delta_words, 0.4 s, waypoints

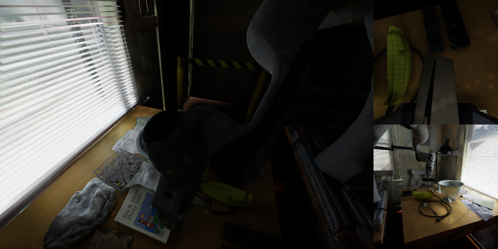R 24 433 201, 23 97 3, -43 13 -89, 41. Camera 607, 1 63 77, 100 -1 0

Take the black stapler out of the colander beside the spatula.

R right 16 down 83 near 62 tipnear 3 ccw 7 tipleft 2 close 5
